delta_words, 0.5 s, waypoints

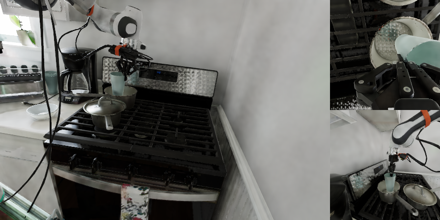R -194 264 952, -14 99 8, -97 -15 21, 3. Camera 480, 4 41 91, 99 -10 0

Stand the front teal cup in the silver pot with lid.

R right 13 down 46 away 12 tipnear 1 cw 1 tipright 1 close 3
